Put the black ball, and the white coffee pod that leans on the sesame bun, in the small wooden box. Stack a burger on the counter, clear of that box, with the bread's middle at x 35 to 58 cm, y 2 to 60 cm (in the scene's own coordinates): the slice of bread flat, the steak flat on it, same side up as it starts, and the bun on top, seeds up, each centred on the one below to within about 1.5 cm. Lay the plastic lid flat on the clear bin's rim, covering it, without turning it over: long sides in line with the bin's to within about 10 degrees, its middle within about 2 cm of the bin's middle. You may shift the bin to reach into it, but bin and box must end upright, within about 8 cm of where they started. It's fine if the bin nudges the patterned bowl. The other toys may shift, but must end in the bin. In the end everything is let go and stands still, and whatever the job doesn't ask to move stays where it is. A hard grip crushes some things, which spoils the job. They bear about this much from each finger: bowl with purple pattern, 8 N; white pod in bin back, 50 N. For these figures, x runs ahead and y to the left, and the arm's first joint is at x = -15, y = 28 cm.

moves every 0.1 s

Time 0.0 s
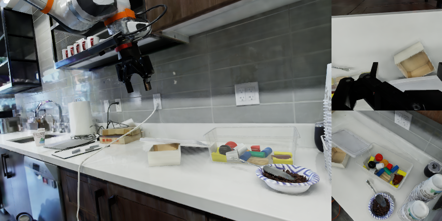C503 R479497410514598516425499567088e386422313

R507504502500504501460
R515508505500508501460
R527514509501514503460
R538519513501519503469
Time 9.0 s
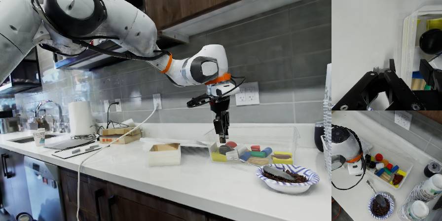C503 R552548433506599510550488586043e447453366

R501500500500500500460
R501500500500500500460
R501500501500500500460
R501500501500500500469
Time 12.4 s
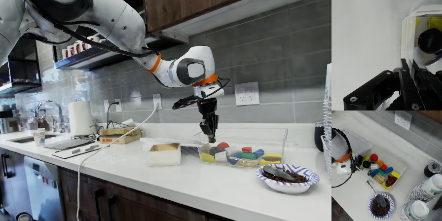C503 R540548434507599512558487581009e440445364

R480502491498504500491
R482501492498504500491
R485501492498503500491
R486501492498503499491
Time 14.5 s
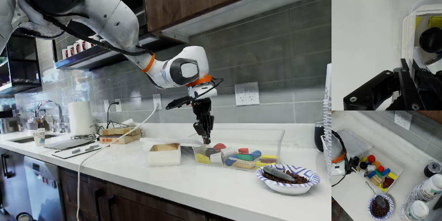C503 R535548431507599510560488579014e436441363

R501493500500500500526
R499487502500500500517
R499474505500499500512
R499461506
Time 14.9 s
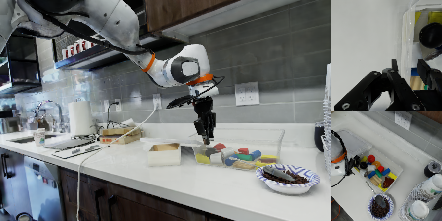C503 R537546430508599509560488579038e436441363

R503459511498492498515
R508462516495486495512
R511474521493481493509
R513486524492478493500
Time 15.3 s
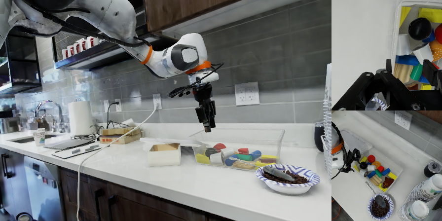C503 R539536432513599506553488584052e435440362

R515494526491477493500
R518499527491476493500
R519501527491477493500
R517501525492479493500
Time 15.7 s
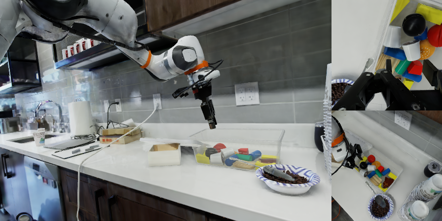C503 R544534437521598501534492594052e436443366

R515500523493482494500
R510499519496487496500
R509498517497489497500
R509497516497489497500
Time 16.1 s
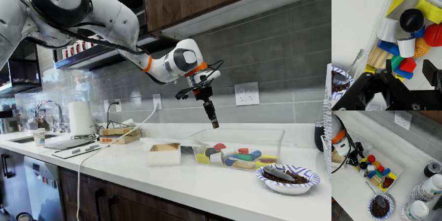C503 R547534441526597498521497598052e438446369

R509497516497488497500
R509498517497488497500
R508499518497488497500
R507500517498490497500
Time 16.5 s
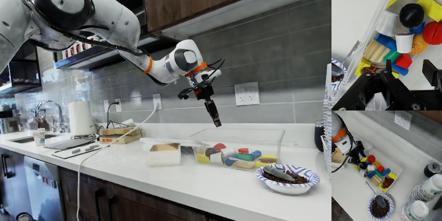C503 R550534442529596496513500599052e439448370

R505500515499492498500
R503500514500494499500
R502499513500495499500
R502499512500495499500
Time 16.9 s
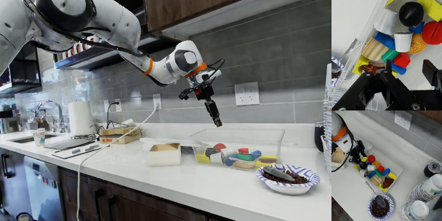C503 R550534443530595496511500599052e439448370

R502499511500496499500
R501500510500497500500
R501501507
R501501504
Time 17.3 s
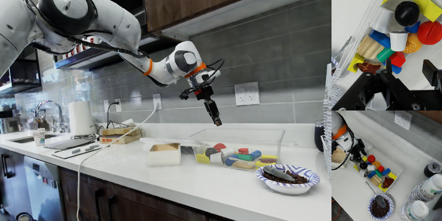C503 R551534446531595497508501600052e439450372

hold
hold
R498499499
R498499498
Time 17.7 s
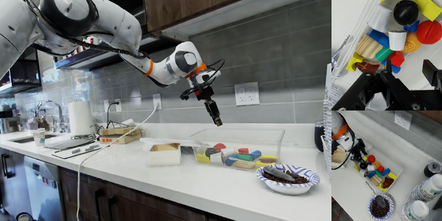C503 R551534446531595497507501600052e440450372

R498500498
R497500498
R497500499
R497500499
R497500498
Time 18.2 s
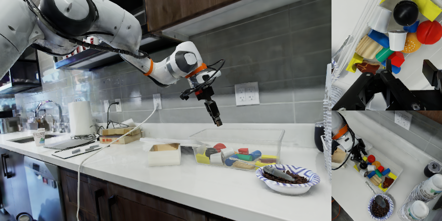C503 R551534446531595497508500600052e440450372

R498499499
R498499499
hold
hold
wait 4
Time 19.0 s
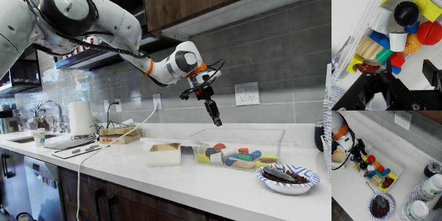C503 R551534446530595497508501600052e440450372

hold
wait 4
R504514499
R508526498
R513540498
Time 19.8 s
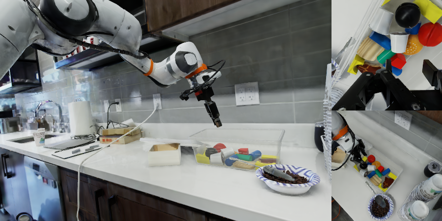C503 R550536445529596496508502600052e440451372

R518550499
R519544502
R520542503502500497500
R520537505503501497500
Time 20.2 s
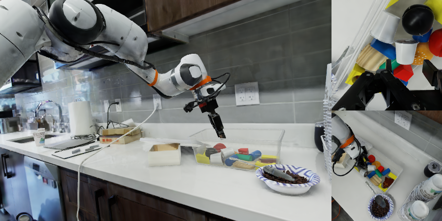C503 R553548443528596495508503600052e443455374

R520533506503501497500
R518525506503501497500
R518522507502501497500
R518519507502501497500
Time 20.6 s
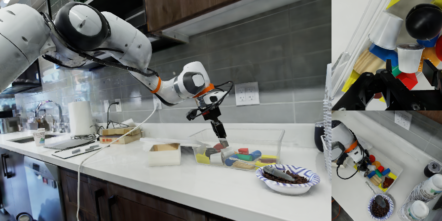C503 R555555442528596495509503600052e445459375

R517517508503500497500
R517517508503500497500
R515513507503500497500
R515513507502500497500
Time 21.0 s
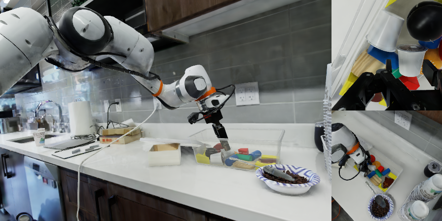C503 R556559442528596495509503600052e446461376

R514512508502500498500
R515513508502500498500
R515514507503500498500
R513513507502500498500
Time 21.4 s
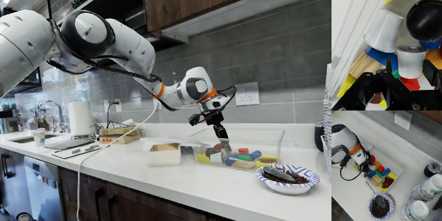C503 R557560443529596495509502600052e447463376

R512511506502500498500
R511510506502500498500
R511509505502500498500
R510508505502500498500
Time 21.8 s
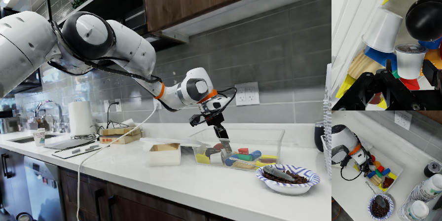C503 R558561443529596495509502600052e448464377

R510508505502500498500
R509507505
R507505504
R504502504
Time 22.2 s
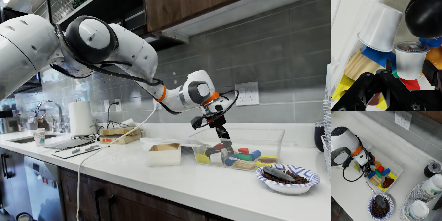C503 R560563444530595496509501600052e449466377

R501499503
R499497502
R498497501
R498498499
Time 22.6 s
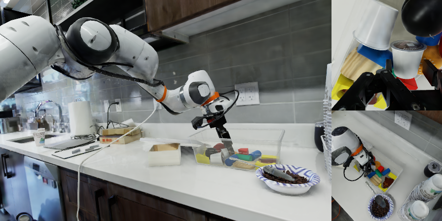C503 R561563445531595497509500600052e449467377

R498499498
R498499498
R498499498
R498499498
R498499498
R498499498
R498499498
R498499498
R498499498
R497499498
R497500498
R497500498
R498500499
hold
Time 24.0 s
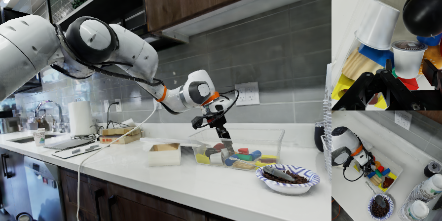C503 R560563444530595497509500600052e449466377

hold
hold
hold
R499500500500500500460
R500500500500500500460
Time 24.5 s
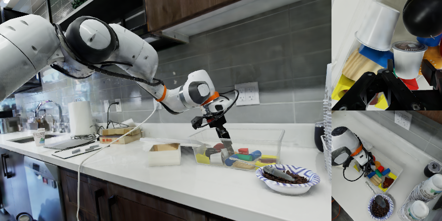C503 R560563444530595497509500600048e449466377

R500500500500500500460
R500500500500500500460
R500500500500500500460
R500500500500500500460
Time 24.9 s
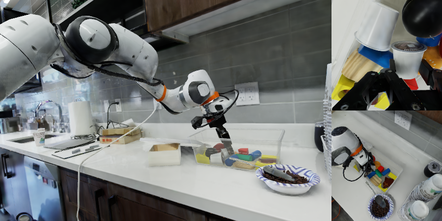C503 R560563444530595497509500600042e449465377

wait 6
R497489500
R493479501
R486459501500503500490
R479444501501506500490
R476440499502513501490
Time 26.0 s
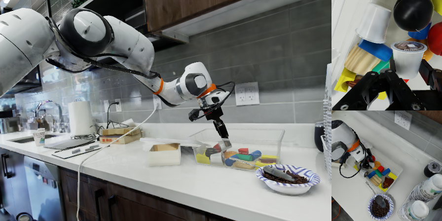C503 R558555446531595498511498599042e447462376

R476442497503519501490
R477450495504523502490
R480457496505525502490
R480465497505526502490
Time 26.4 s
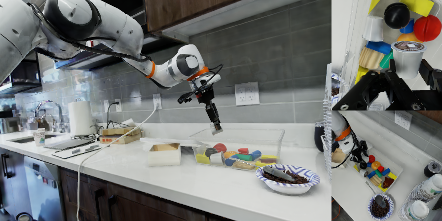C503 R551536447528596497534493594042e440452374

R479470498505527501490
R475478500505527501490
R470484502505527501490
R465492503505527501490
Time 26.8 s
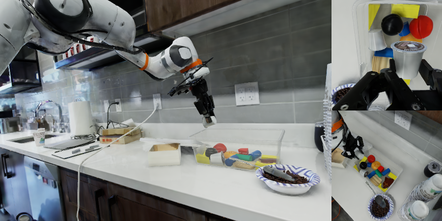C503 R543529448526596496558488580042e435448373

R462497503506527501490
R460501503506527501490
R459502503506527502490
R459502503506527501490
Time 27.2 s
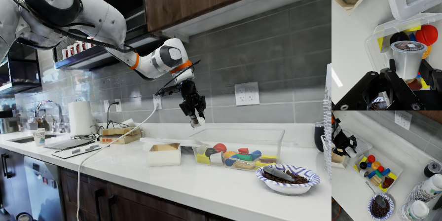C503 R531530450523597495578485561042e429443373

R459501504507527501490
R460501504507527501490
R460501505507527500490
R461500505507527500490
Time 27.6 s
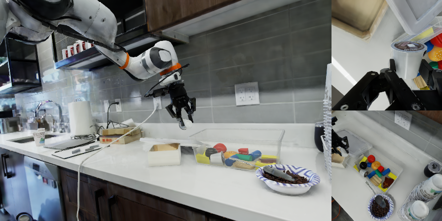C503 R518531451519598494592484536042e424439371

R462500507508527499490
R475499505507519499490
R478499506507517499490
R482499505506516499490
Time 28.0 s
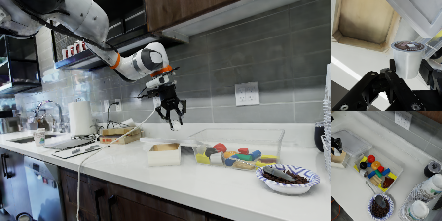C503 R507532452517598494598484515042e419436369

R483498506506516498490
R489497507505511498490
R491497508505510498490
R493497507505509498490
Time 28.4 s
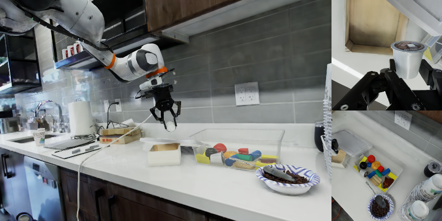C503 R502533453516599495599484504042e417435368

R494497507505509498490
R495496507505508498490
R495496508504507498490
R496496508504507498490
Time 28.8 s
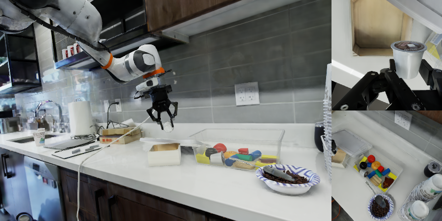C503 R498533453516599495599484494042e416434367

R496496508504507498490
R499496508504505498490
R502495507504503498490
R504495507504502498490
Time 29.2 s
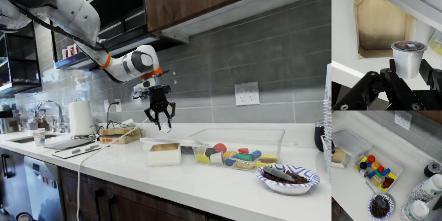C503 R496534454515599495598484490042e415433367

R506494507503501497490
R506495507503501497490
R506495507503501497490
R505496506502500498490
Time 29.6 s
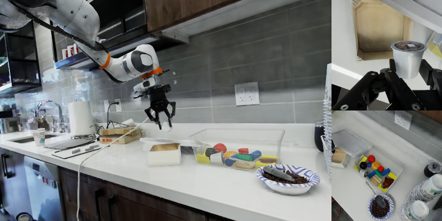C503 R497533454517599497598483488042e415433367

R503497504
R502498502
R502499501
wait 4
R499515500
R497529498
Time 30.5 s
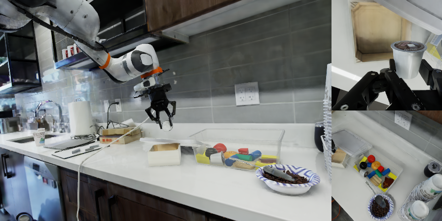C503 R497533455517598498598482488042e414433367

R497530498
R497540498
R498545500
R499543501
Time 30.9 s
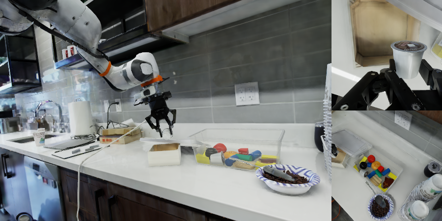C503 R497543454518598498598482488042e415435369

R499544501
R499542502e499514521
R500538502e499514520
R500533502
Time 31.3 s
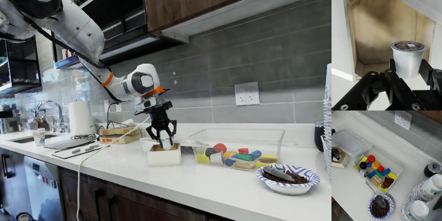C503 R496554454517599498598483487042e415438373

R501527502
R502523501
R502519500
R502517500
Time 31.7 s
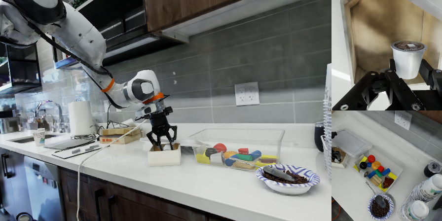C503 R496559454517598498598482487042e415440376

R502515500e497508511
R502515500e496508511
R502515500
R501514500
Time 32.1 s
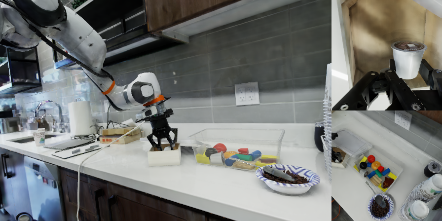C503 R496562454517598498598483487042e415441378

R501513500
R501510500
R501508499
R501506500500498500514
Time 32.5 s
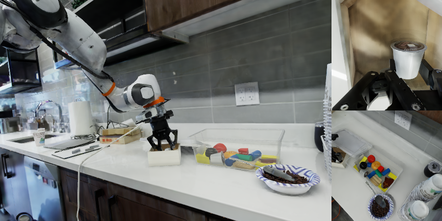C503 R496563454517598498598483487042e414442379

R501506500500498500512
R501506499499498500512
R500505499499499500506
R500503500
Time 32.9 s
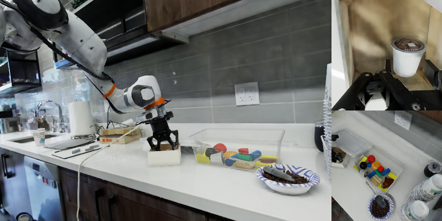C503 R496565454517598498598483488054e415443380

hold
hold
R501498501
R501498501
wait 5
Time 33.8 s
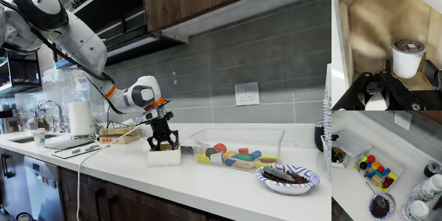C503 R497565454518598498598482488054e414443380

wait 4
R496484499
R494468500500499500500
R490448499500493500500
R486433497499487499500
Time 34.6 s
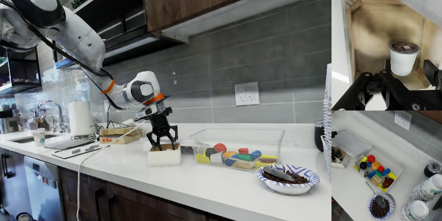C503 R497560456518598500598482490054e413441379

R487431494499481498500
R489436490498477497500
R494452486498475497512
R498466483498473496512
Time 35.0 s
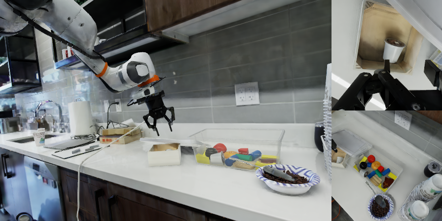C503 R495539458521598505597479513061e411433368

R502480481497473496509
R507487482498473496500
R511491484499472495500
R514493486500472494500
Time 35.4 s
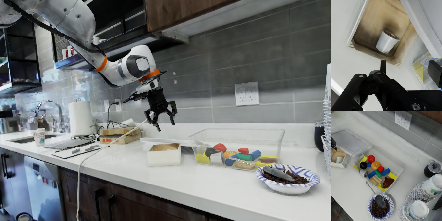C503 R498534456522597509591477535066e411431364

R514495487500472494500
R513497488501472495500
R513498489501472496500
R512499490501472496500
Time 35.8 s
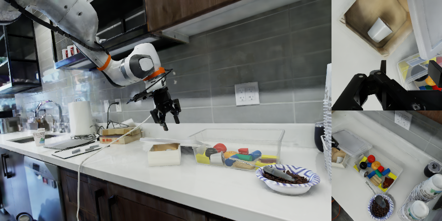C503 R505533453523596515574472561066e414430361

R513499491501472496500
R512499492502472496500
R512499492502472496500
R513499492502472496500
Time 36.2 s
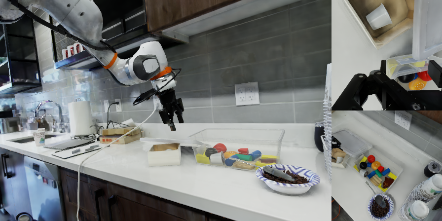C503 R510533451522595522553470579066e416430360

R513499491501473496500
R514500492501473496500
R515499493501473496500
R517499494501473495500
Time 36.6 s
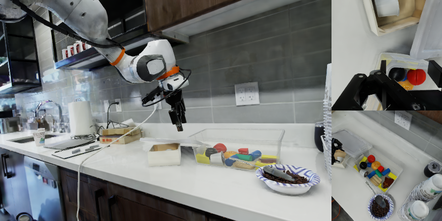C503 R515533448518594528529468590066e419430358

R519499496501473495500
R520500496501473495500
R520501497501472495500
R520503497500472496500
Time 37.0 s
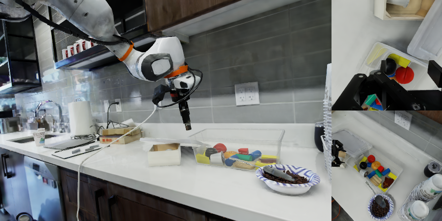C503 R520532446515593534501465594066e422431357

R520503497499472497500
R520503497499473497500
R521503498499473497500
R521504498499473497500
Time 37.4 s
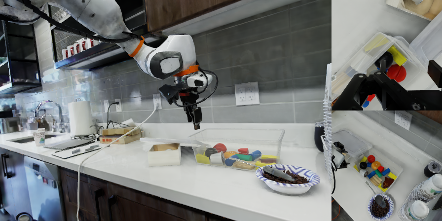C503 R526532444509593537475466591066e427433357

R521504498499472497500
R522504498500472497500
R522504497500473497500
R523504497500473497500
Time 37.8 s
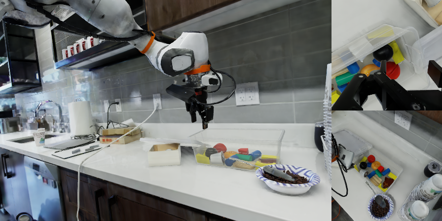C503 R530532442503592538452468582066e431435358

R523504497500473497500
R523504497500473497500
R524504497500473497500
R524504497500473497500
